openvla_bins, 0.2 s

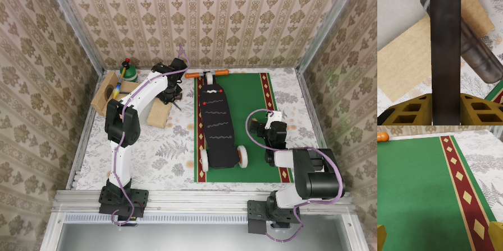R 354 -17 980, 12 -57 81, 99 10 -8, 93. L -94 -128 995, -12 20 97, 74 -63 22, 21. Camera 938, -3 -49 -87

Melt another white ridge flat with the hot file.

128 128 128 128 128 128 255 89 124 138 135 112 97 0
